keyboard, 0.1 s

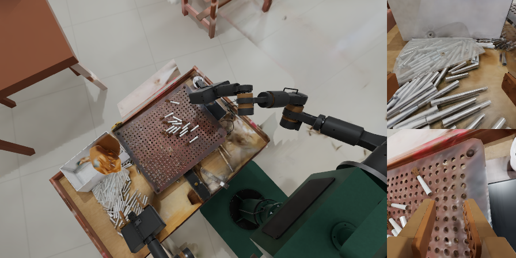R 2 889 392, -58 77 26, 75 39 53, 19. L -249 940 -57, -62 36 70, 76 3 65, 72. Camera 1016, 0 96 26, 100 0 0

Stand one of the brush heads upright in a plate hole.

R> a15 f4 s2 i7 q8 j1
